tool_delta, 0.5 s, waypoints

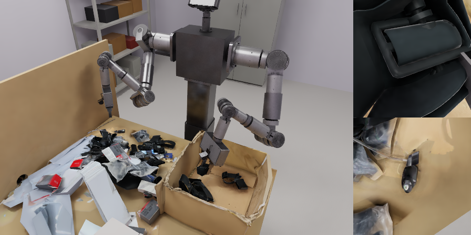R -389 797 1225, -3 100 -3, -32 2 95, 80. L 134 857 832, -27 95 -17, -37 6 93, 44. Camera 957, 0 56 83, 100 0 0

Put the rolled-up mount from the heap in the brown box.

R501500498 L467495538504497501493
